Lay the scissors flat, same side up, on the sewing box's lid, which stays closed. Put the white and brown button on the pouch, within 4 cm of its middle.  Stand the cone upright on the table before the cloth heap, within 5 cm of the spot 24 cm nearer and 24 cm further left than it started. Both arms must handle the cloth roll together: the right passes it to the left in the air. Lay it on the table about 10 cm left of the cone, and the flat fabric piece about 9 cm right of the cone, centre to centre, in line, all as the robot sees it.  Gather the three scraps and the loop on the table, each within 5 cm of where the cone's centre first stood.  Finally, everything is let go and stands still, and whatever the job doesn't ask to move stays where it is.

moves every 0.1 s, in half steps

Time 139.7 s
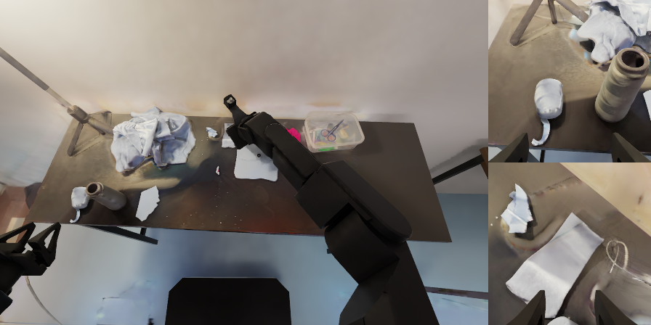C565 R492654349464582544577500563032e556597268 L386629273499550587600500501055e355603161

R589490493502494500495e565500471
R583490489502494502495e561500469
R585492489500496502500
R589492489500494502500
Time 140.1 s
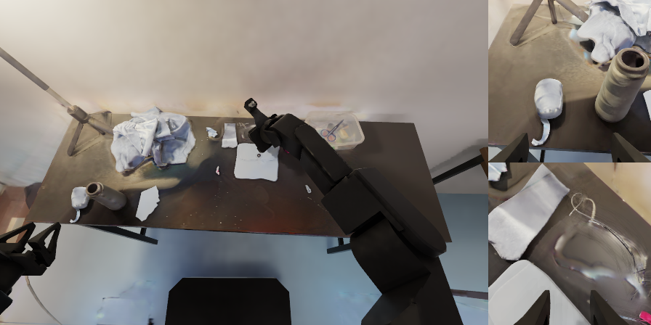C565 R506654345460582541572500569026e566596263 L386629273499550587600500501055e355603161

R585492497502496502500
R578498501500498500500
R566500502500500500500
R558500505
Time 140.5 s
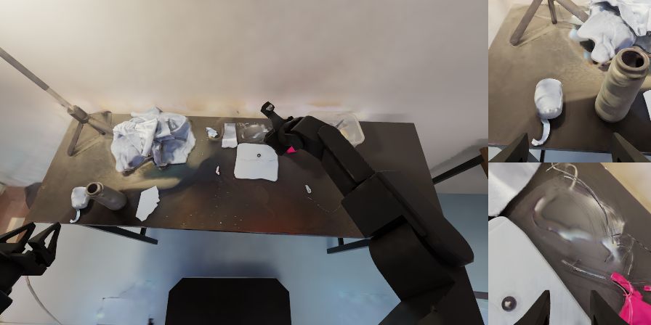C565 R516655344457582539568501573026e573594260 L386629273499550587600500501055e355603161

R548498504500502500500
R536504507
R527510512
R523510512
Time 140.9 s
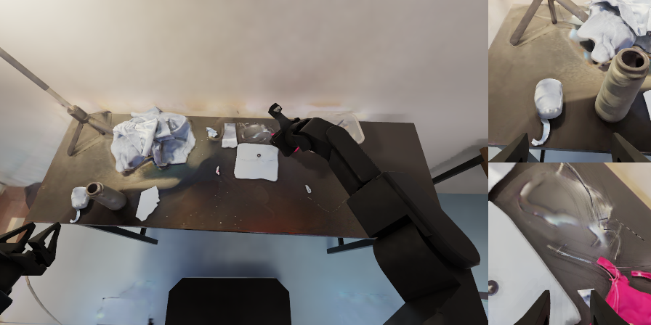C565 R520657344457581539569502573026e574593260 L386629273499550587600500501055e355603161

R519508512
R509508509
R505510508
R501508508
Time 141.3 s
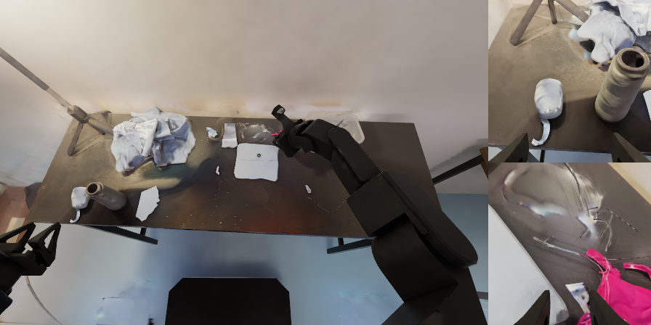C565 R522660345457581539569501572026e573593260 L386629273499550587600500501055e355603161

R501502508
R501498506
R501494506
R499494506
R499494506
R499494506
R499494506
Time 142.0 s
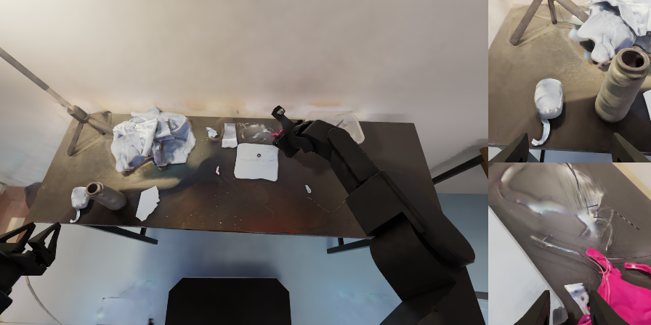C565 R522661345457582539569501572026e573594260 L386629273499550587600500501055e355603161

R499492506
R500496504
hold
hold
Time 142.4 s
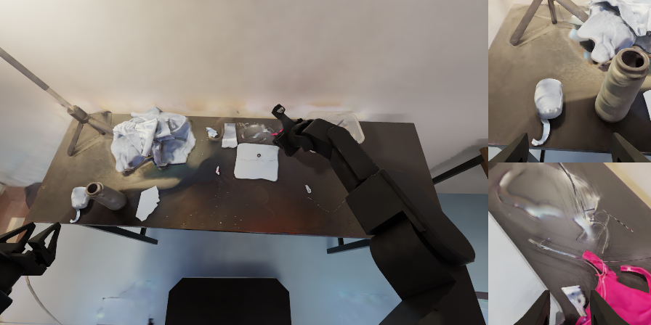C565 R522660345457581540569501572026e572593261 L386629273499550587600500501055e355603161

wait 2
R498502502500498500495
R498506502500498500495
R500508504500500500495
R500510504500502500495
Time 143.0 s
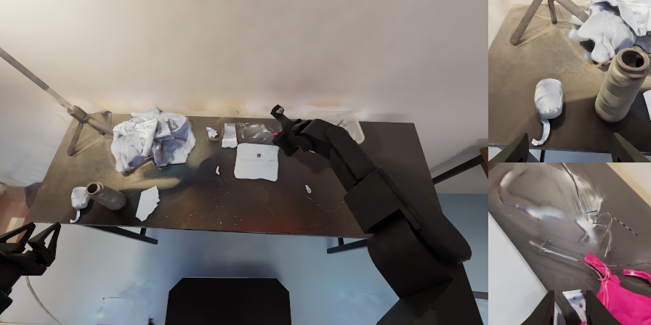C565 R522661346457581539569501573019e571593261 L386629273499550587600500501055e355603161

R502506502500502498495
R500502500500500500495
R500500500500500500495
R500500500500500500495
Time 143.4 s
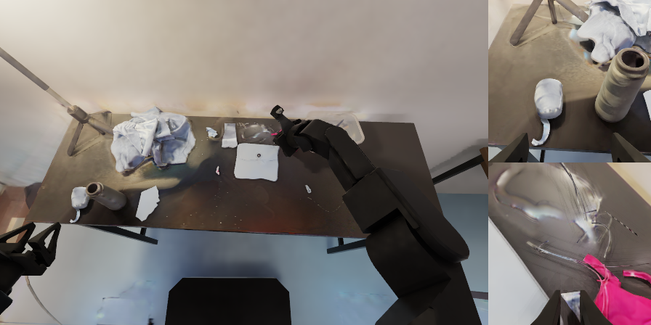C565 R522661346457581540569501573012e571593262 L386629273499550587600500501055e355603161

R500500500500500500495
R502500500500500500495
hold
hold
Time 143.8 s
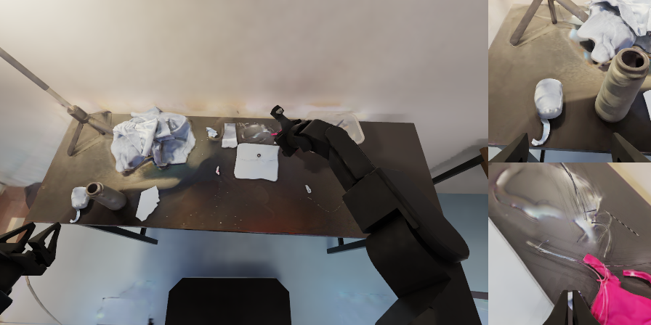C565 R522662346457581540569501572003e571593262 L386629273499550587600500501055e355603161

hold
hold
R500506500
R500516500
R500518498
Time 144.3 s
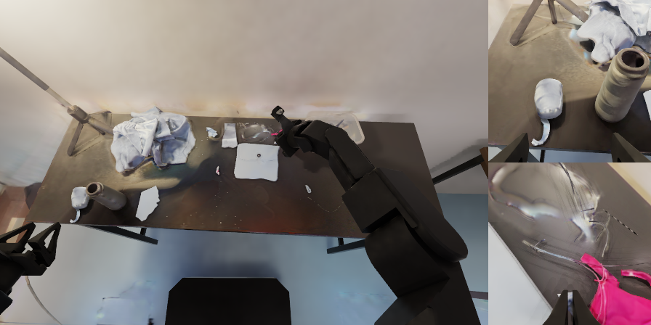C565 R522663346457581540569500572003e570594262 L386629273499550587600500501055e355603161

R498514498
R498510496
R500510496
R498510496
R501510494
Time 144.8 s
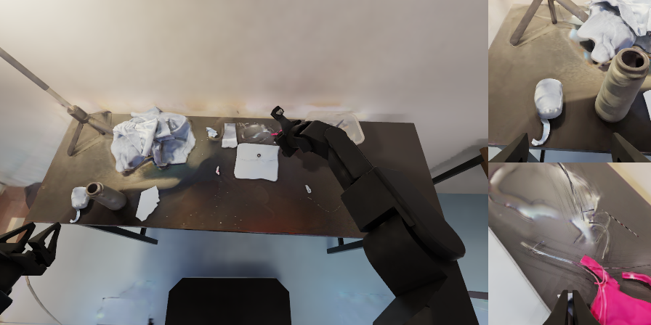C565 R522663347457581540569500572003e570594262 L386629273499550587600500501055e355603161

R499510494
R498506496
R498506496
R498506496
R500506496
R498506496
R500504496
R498504496
R500502496
hold
R500500496
hold
R500498496
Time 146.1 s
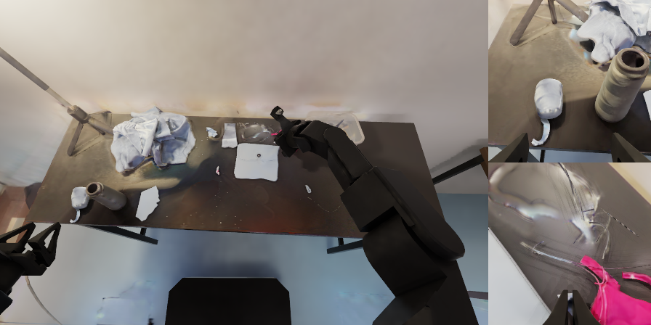C565 R522663347458581540569500572003e570594262 L386629273499550587600500501055e355603161

hold
R500498498
R500496498
R500496498
R502496498
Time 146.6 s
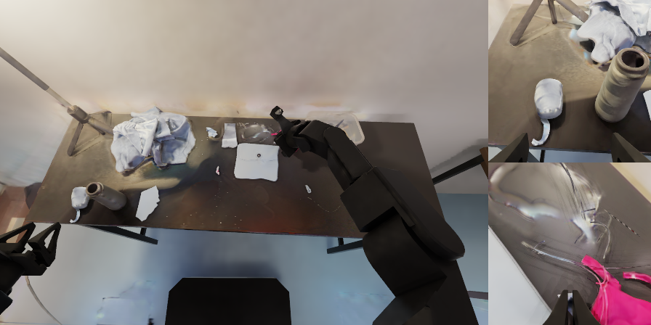C565 R522663347458581540569500572003e570594262 L386629273499550587600500501055e355603161

R502496498
R502494498
R502496498
R502494500
R506496502
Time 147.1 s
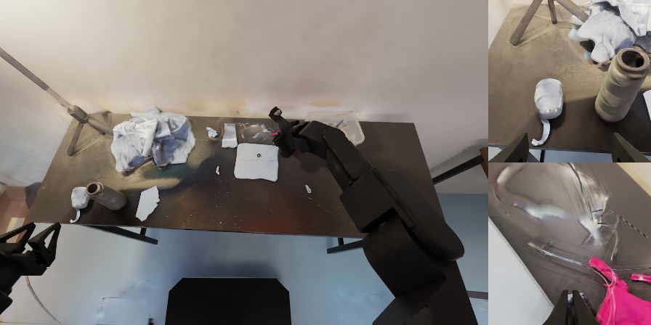C565 R521663346457581539568501573003e570594262 L386629273499550587600500501055e355603161

R506496502
R508496505
R508498505
R508498505
R506500504
R506500504
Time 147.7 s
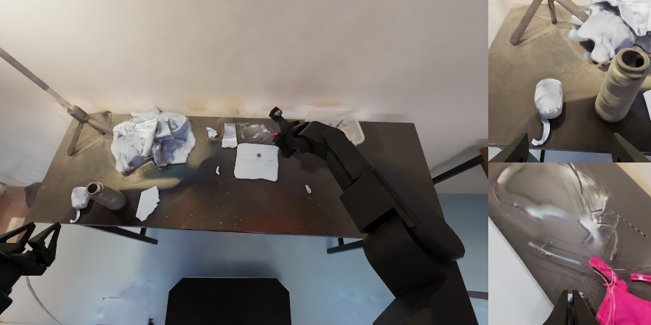C565 R521663346457581539568501573003e570594262 L386629273499550587600500501055e355603161

R504500502
R504500502
R504512502
R504516502
R504516500
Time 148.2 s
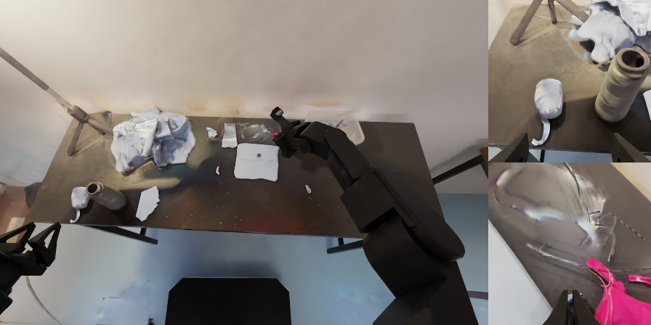C565 R521663346455580540568501573003e570594262 L386629273499550587600500501055e355603161

R504514498
R502512498
R502512498
R500510498
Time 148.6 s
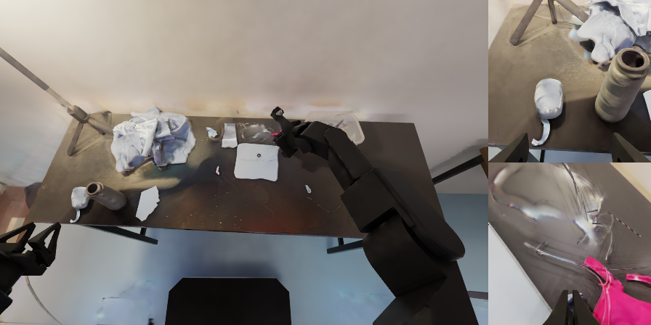C565 R522663346456580540568501573003e570594262 L386629273499550587600500501055e355603161

R500510498
R500508498
R500508498
R498506498
R498506498
R498506498
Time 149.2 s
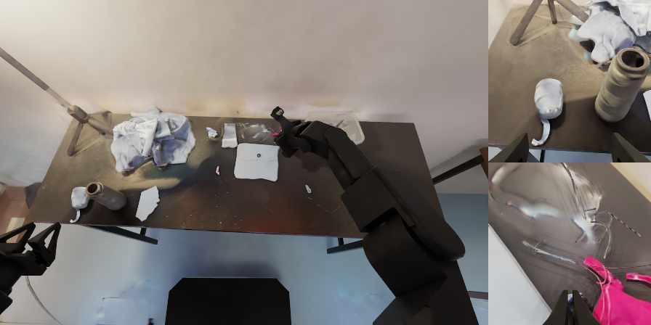C565 R522663347457581540569501573003e570594262 L386629273499550587600500501055e355603161

R496504498
R496502498
R488504499498506500500
R478502502500512500500
R464502501500512502500
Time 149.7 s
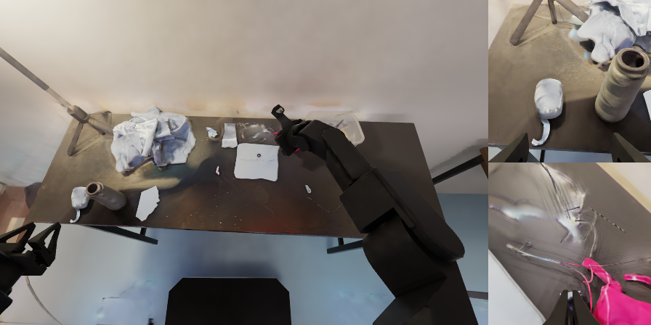C565 R523663348463582543574498567003e570594262 L386629273499550587600500501055e355603161

R452504496498510504500
R444504497499516506500
R442504499499520508500
R440504499499522508500
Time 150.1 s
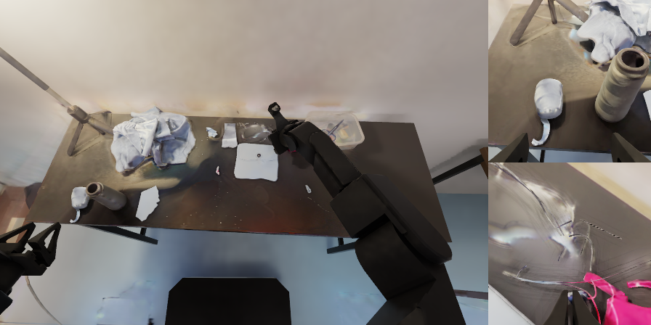C565 R520664350472582549585498553003e567598261 L386629273499550587600500501055e355603161

R442500503501528506500
R448504496501514506500
R450500496499510508500
R465500505499520506500
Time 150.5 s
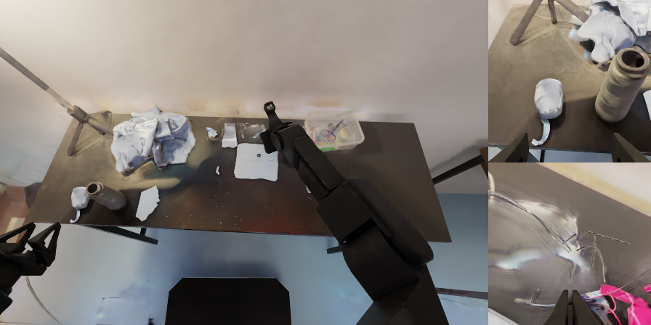C565 R517664351480582553593498538003e563602261 L386629273499550587600500501055e355603161

R457500506501520506500
R455502504502518504500
R457504504501518506500
R458508502501518506500
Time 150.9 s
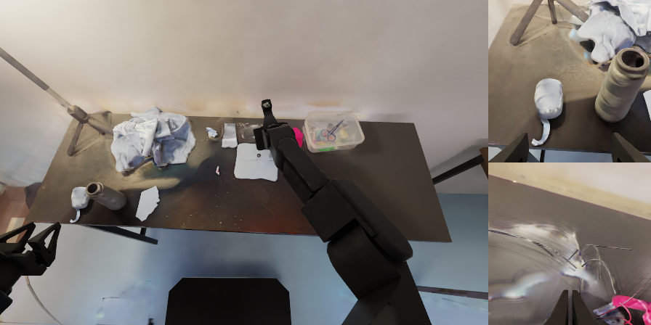C565 R514664353489581557598498522002e558605262 L386629273499550587600500501055e355603161

R468512499500512504500
R472512496
R480510494
R482506495
R482504495
R482502495e486514495
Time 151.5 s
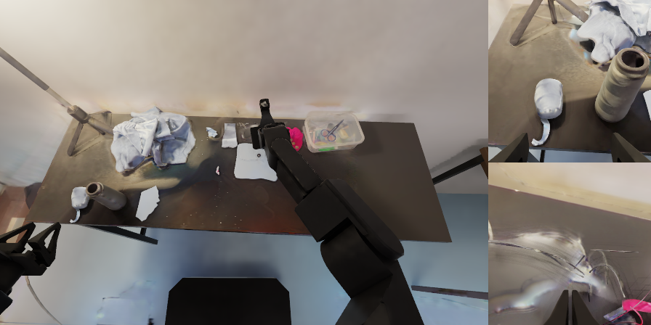C565 R513664354491581558598498518002e555606262 L386629273499550587600500501055e355603161

R480502494e486514495
R480502496499500508500
R480502496
R480502496
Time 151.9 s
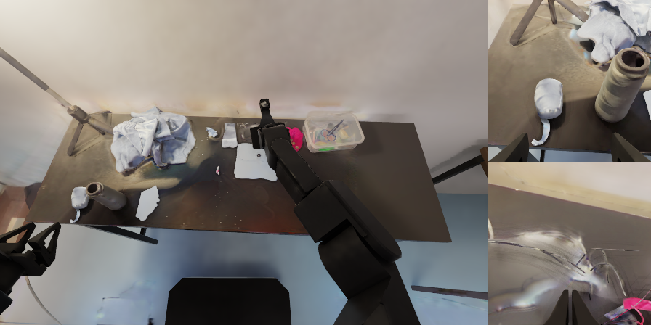C565 R512664354491581557598499517002e555607262 L386629273499550587600500501055e355603161

R482502496
R484502497
R488504497
R494500498
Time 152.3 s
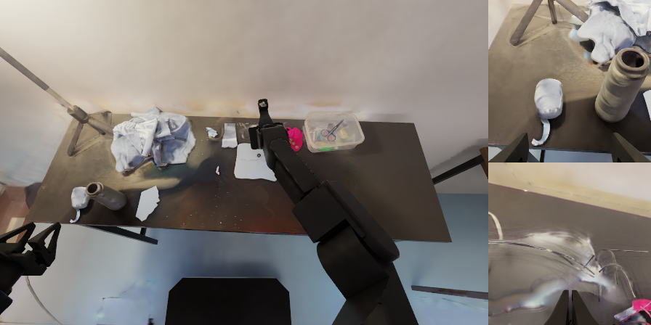C565 R511664354490581558598500518002e554607261 L386629273499550587600500501055e355603161

R496500498
R494500498
R496486498500494500500
R496470498500488500500
R510462495502486500500
R539456495504488498500
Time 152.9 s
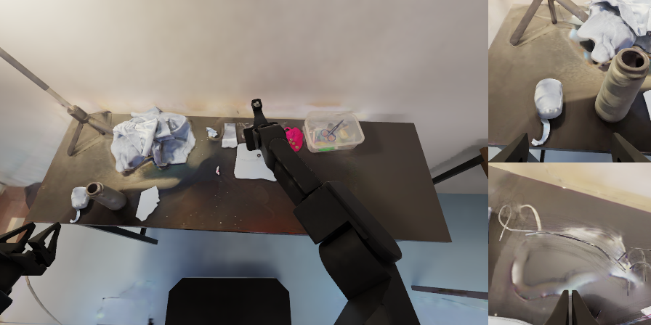C565 R507661351482582554596503527002e556607261 L386629273499550587600500501055e355603161

R561466491504490494540
R557476489504492496540
R541484487504492498533
R529488494504496498513
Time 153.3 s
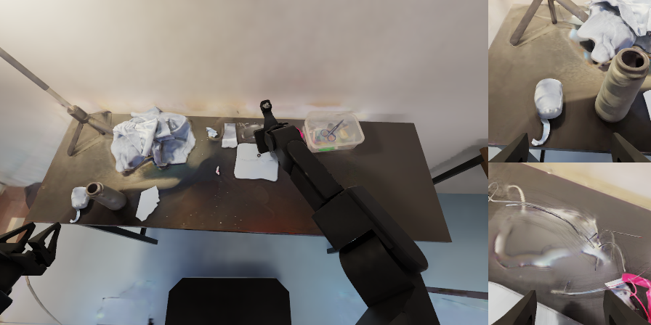C565 R513659348479582554594502534046e564606258 L386629273499550587600500501055e355603161

R528484498502498496505
R530482499502496498500
R534482499
R540488497504498496500
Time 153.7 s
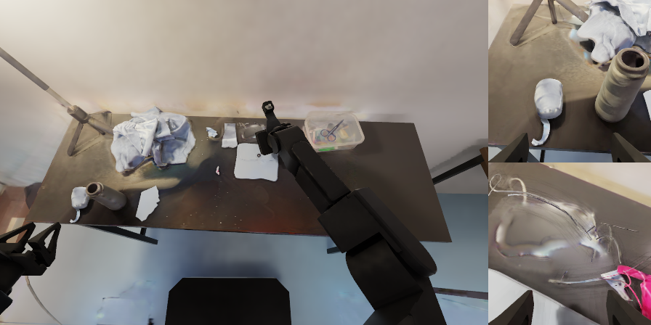C565 R514658346477582553593502537049e567605256 L386629273499550587600500501055e355603161

R535488495
R533486495502498496500
R528484500
R526486506
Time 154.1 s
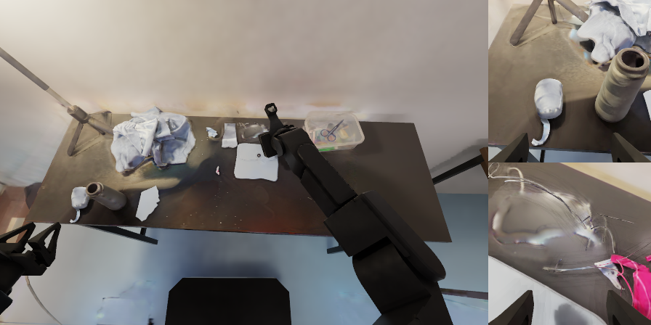C565 R516658344476582553592501539049e569605255 L386629273499550587600500501055e355603161

R521488508
R521488508
R523488508
R521488508
R520488506
